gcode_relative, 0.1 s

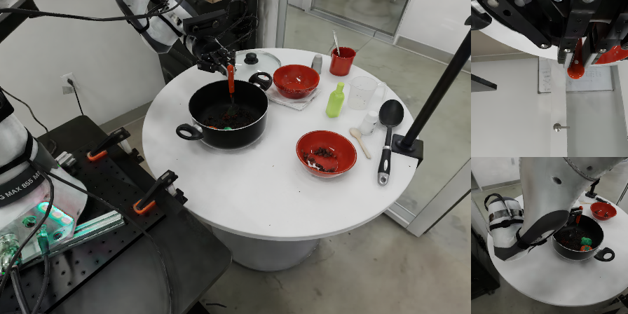R 532 33 205, -31 -95 4, 95 -31 0, 16. Camera 65 -463 625, 45 47 -76, 69 -72 -4

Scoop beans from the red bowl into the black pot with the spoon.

G91 G1 X-7.4 Y-8.4 Z12.0 A3.1 B-2.2 C-1.2 S0.0
